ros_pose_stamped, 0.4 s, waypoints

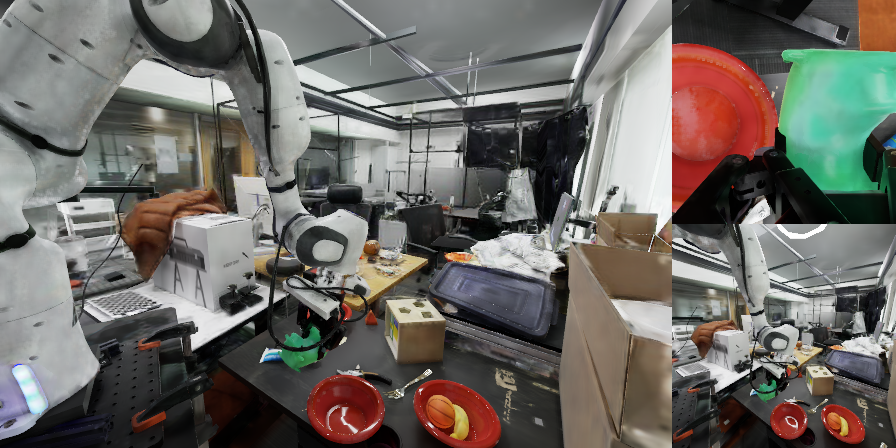R 455 -51 146, -28 12 -95, -25 95 19, 54. Camera 169 -563 574, 56 80 -20, 82 -57 0
pose: {position: {x: 0.4547, y: -0.0510, z: 0.1459}, orientation: {x: 0.139, y: -0.978, z: -0.081, w: 0.130}}
gripper: {position: 0.0542}

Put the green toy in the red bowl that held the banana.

pose: {position: {x: 0.4903, y: -0.1453, z: 0.0922}, orientation: {x: 0.124, y: -0.965, z: -0.141, w: 0.183}}
gripper: {position: 0.0140}
